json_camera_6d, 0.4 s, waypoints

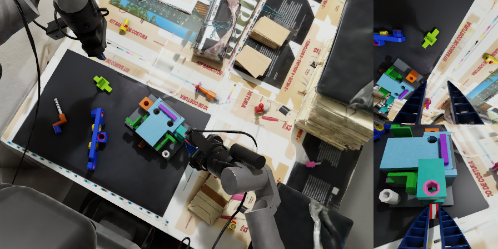R 12 58 948, -51 -28 82, 67 -73 17, 15. L -242 -217 852, 5 28 96, -6 -96 28, 37. Camera 971, 0 -22 -98
{"right": {"position": [0.012, 0.058, 0.948], "rotation": [-0.547, -0.627, -0.554, 0.666, -0.728, 0.166], "gripper": 0.015}, "left": {"position": [-0.242, -0.217, 0.852], "rotation": [-0.997, 0.072, 0.034, -0.059, -0.957, 0.283], "gripper": 0.037}}

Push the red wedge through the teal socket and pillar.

{"right": {"position": [0.012, 0.058, 0.947], "rotation": [-0.548, -0.621, -0.561, 0.663, -0.731, 0.162], "gripper": 0.030}, "left": {"position": [-0.240, -0.217, 0.850], "rotation": [-0.997, 0.071, 0.037, -0.058, -0.958, 0.282], "gripper": 0.038}}
